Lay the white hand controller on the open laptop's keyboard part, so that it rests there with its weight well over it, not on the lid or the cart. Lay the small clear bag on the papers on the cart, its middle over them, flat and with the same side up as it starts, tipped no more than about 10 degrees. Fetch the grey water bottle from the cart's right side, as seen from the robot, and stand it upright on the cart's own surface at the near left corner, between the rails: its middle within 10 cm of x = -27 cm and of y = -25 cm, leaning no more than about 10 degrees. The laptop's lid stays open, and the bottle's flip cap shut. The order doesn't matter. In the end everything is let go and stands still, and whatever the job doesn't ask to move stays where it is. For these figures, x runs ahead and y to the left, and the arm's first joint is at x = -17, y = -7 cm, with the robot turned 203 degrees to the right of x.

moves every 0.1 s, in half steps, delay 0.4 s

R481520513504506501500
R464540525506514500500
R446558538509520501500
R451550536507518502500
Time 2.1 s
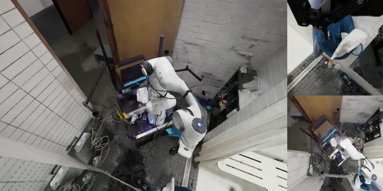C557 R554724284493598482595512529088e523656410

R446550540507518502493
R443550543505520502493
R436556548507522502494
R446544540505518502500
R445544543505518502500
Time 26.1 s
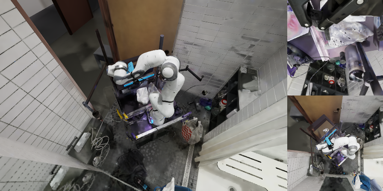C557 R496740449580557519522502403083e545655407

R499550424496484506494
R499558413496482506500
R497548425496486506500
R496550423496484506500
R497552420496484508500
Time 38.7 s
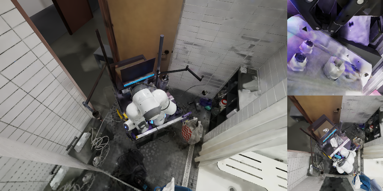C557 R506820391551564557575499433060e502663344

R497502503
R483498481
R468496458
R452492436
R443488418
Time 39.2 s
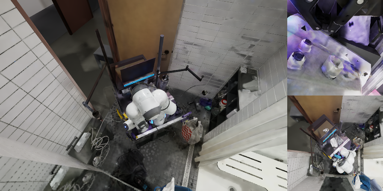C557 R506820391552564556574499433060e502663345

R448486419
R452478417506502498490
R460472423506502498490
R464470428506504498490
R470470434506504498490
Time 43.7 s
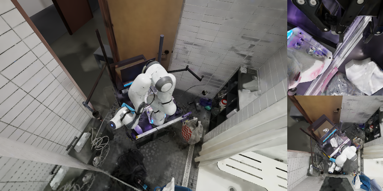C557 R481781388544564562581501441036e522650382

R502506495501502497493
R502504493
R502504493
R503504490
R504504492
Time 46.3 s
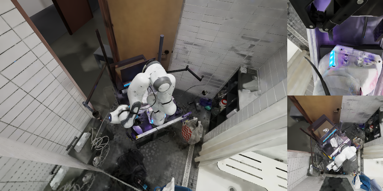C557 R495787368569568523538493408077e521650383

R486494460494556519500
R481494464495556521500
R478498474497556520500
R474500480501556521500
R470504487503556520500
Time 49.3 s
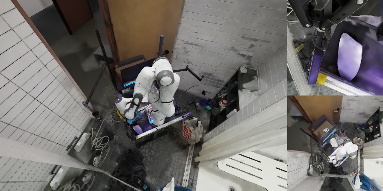C557 R475801359529592475433501426081e530650393

hold
hold
hold
hold
hold
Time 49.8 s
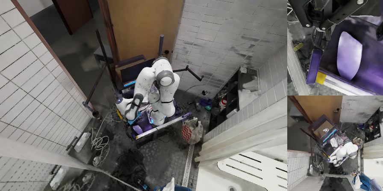C557 R476802359529593476433502426081e530650393

hold
R510526492501502502494
R521552486501504502494
R523556486503504501495
R523564492
R516562498506496500500
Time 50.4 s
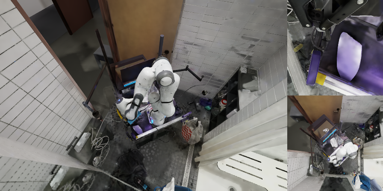C557 R476802359529593476432502426080e530650392

R509558501504496501500
R505556507507494502500
R500550511507494502500
R493544511508492504500
R488536513508492504500
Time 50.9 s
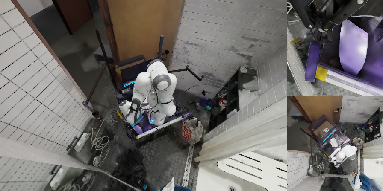C557 R480810355527592473429500430075e522650385

R488530508508492504500
R491526503505494502500
R494526500505494502500
R493520498503494503500
R493518498503494501500
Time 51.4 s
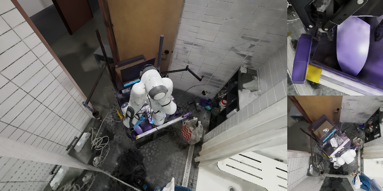C557 R483817355527593474429500430075e514652370

R493516498503494501500
R492512496
R492510496
R492508494
R492506494
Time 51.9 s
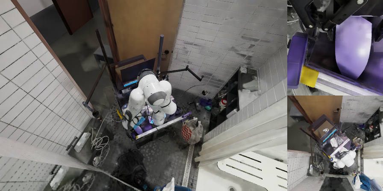C557 R483820355526594476429501429075e511654363

R492504494500496500460
R494504494500496500460
R495504493500496500460
R497504497500498500460
R505502502501498497460e499502492
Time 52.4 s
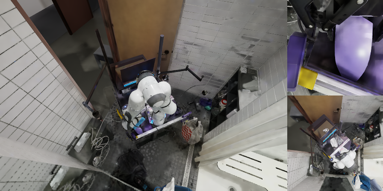C557 R483821355525594477430501429073e510655360

R508504504501498497460
R508504504501498497460
R508504504501498497460
R508504504
R508504504
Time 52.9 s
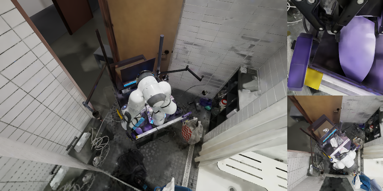C557 R481821354525594476430500429051e510655360

R508504504
R508504504
R508504504
R508504504
R508504504
R508504504
R508504504
R508504504
R508504504
R508504504
R503502501501488497490
R499502498501480497490
R503502501501468497490
R508500506501462497490
R518502509501460497490
R530502513501460496490
R534502513501458496490
R539502514502458495490
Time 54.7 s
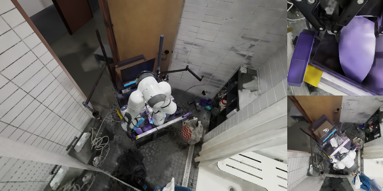C557 R480821353526594478436499423051e510655359

R538502512502458495490
R536504511502456495460
R500500500500500500460
R500500500500500500460
R494496508500506500462
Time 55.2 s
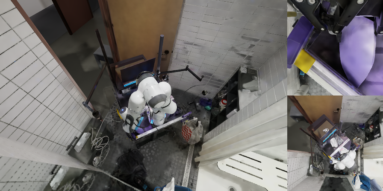C557 R481821353530594484454499411046e511655359

R490494520500506500467
R493478524500506500473
R489474534502506499478
R491476529500506500483e516484569
R500480511496506501483
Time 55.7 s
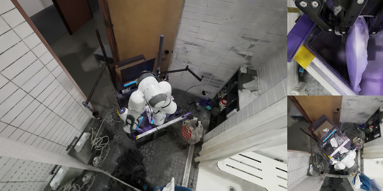C557 R481820353530594485460498408026e511654360

R504484501494506500483
R506488498
R506490498
R504490499
R504492499
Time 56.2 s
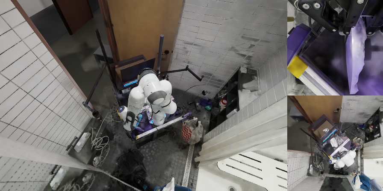C557 R479818357530594486459500409018e511653364

R502494499
R500496500
hold
hold
hold
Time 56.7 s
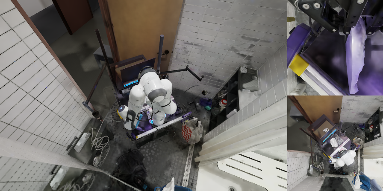C557 R480817357530594485458499409018e512653367

hold
R499502503
R503500508509498501490
R506496511515498501490
R507496508513500502490
R510492503513500502490
R511488500515502501490
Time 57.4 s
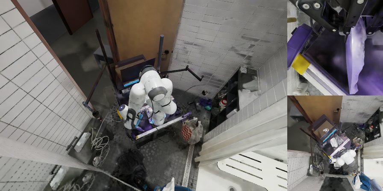C557 R480817357530594484458498410018e513652370

R511488500515502501490
R508484499513502500490
R506482500512502498490
R506478500511502496490
R510476499513502493490
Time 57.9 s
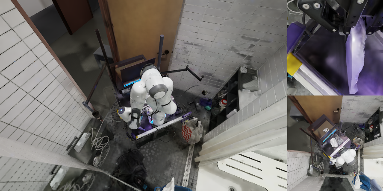C557 R481816360531595495459509409018e515651373

R510476499513502493490
R506474498512502492490
R502472499510502492490
R499472498510502492490
R498472501510500492490
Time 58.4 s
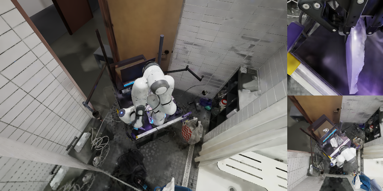C557 R482813360530595504458516411018e518651379

R500472500510500492490
R498472501510500492490
R498472501510500492490
R498470501510500492490
R498470501510500492490
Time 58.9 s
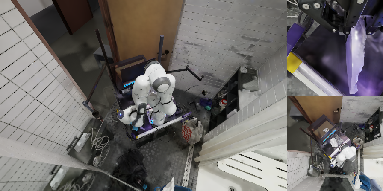C557 R482810360532594508458522412018e520650382

R498470501510500492490
R498470501508500493490
R499476503508498493490
R501482502506498494490
R501486502504498494490
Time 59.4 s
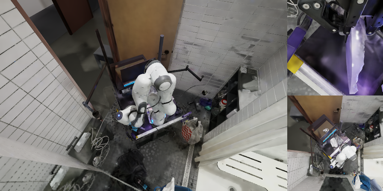C557 R482806360534593512458527413018e522650384

R503490503504498494490
R503490503504498494490
R503490503504498494490
R501492502
R500494500
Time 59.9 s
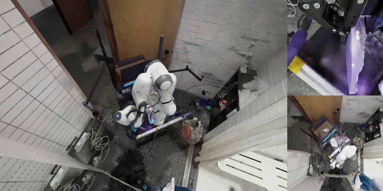C557 R481804360535593514458529414018e523650385

hold
hold
hold
hold
hold
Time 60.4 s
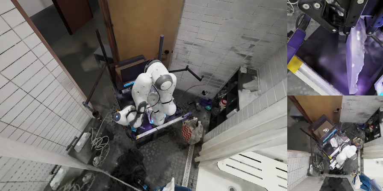C557 R481803360537592516459531414018e524650385

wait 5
R506490511502502499490
R509478526506504500490
R512464545508504499490
R511454560511504500490
R511452573511506500490
R510452583511508502490
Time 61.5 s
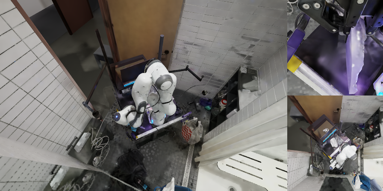C557 R482802361538591516459532415018e524650386

R509462569508506504490
R506466572508506504490
R506468576509506501490
R503474573509504501490
R494474580510504499490
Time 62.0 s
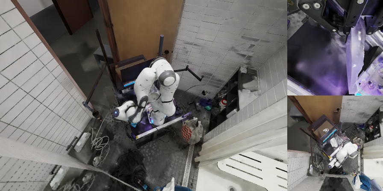C557 R484795373542588521456540419018e532650393

R486472586510504499490
R483474583510504499490e514506516
R476476589509504497490
R473478592509502495490
R474482588509502495490
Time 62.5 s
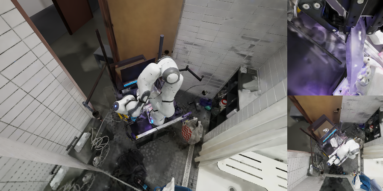C557 R485790386544586524453545424018e540652398

R474486594510500492490
R475490602511500490490
R477494597513498489490
R484498603514498486490
R490502610514498486490
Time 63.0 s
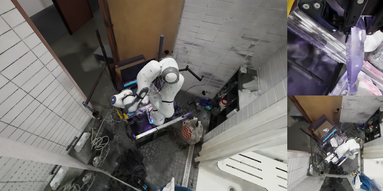C557 R481785400548584525449550430017e540652399

R494504604514498486490
R502510608514496486490
R506516608514496486490
R507520599513494489490
R511526602513494489490
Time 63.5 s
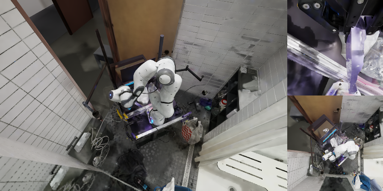C557 R479784415553580528449557435017e534651395

R516530605513492489490
R515528597511492490490
R520532599511492490490
R523532602513492489490
R521530596512490492490
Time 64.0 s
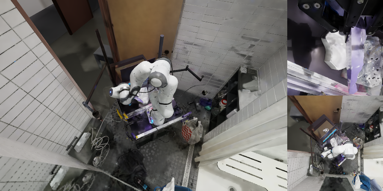C557 R483786430560574532452565440017e524651390

R525532595512490492490
R524532591512490492490
R520528580510490492490
R517524572508490493490
R514522565508490493490
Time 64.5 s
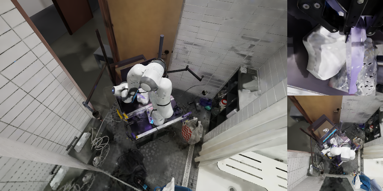C557 R488791444564568535456570445017e512652385

R510520558506488494490e437530478
R507518550504488494490
R503516545503490497490
R502514542503490497490
R501514538501492497490
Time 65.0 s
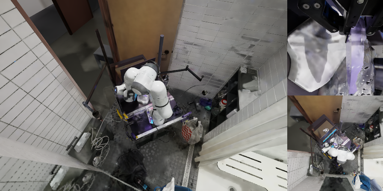C557 R494796454567564539458575448017e501656381

R501514534502492499490
R501516532500492500490
R499514526500492500490
R495510523500492500490
R491506518500492500490
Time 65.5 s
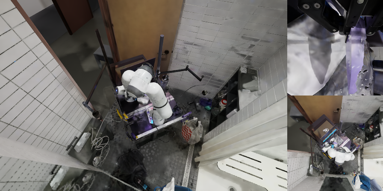C557 R496798458568561541461577450017e494660380

R489506517498492501490
R488504515498492501490
R490504514498492501490
R493504511498494501490
R497502510
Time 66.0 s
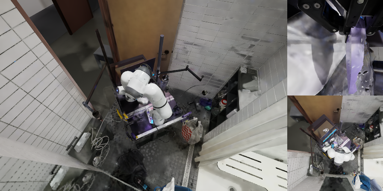C557 R497800460568560542462578450017e491661379

R498500507
R499498504
hold
hold
hold
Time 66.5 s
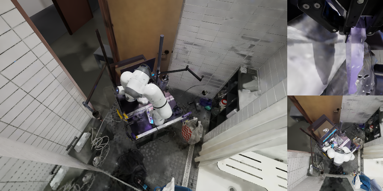C557 R496800462567561543463577448017e490662379

hold
R500506500
R500512500
R502518499
R501522497
R501518497
R501518496
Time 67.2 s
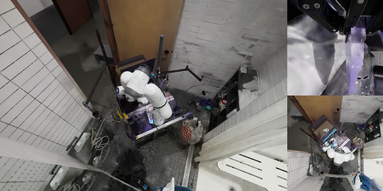C557 R496800462566561543463577448017e490662379

R501520496
R501522496
R501522496
R500522494
R500524494
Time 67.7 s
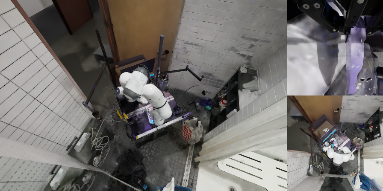C557 R496803463566561544464577447017e487664379

R497524492
R500524494503506501490
R500524494503506501490
R500524494503506501490
R500524494503506501490
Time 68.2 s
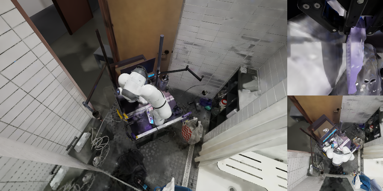C557 R496806463566561544465577447017e485666379

R500524494503506501490
R500520494503506501490
R500500500500500500490
hold
R500498500
